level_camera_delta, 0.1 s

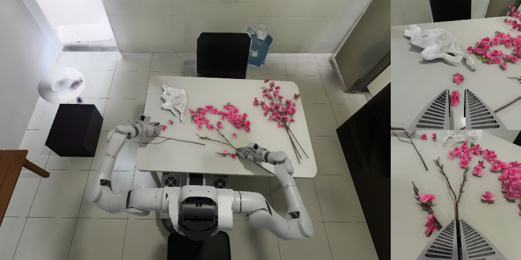R 317 1343 601, -51 72 48, 60 -10 79, 4. L -202 1285 753, 49 66 56, 82 -14 -55, 30. Camera 1367, 2 87 49, 100 -2 0

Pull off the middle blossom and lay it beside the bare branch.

R500500500500500500496 L504500500500500500501
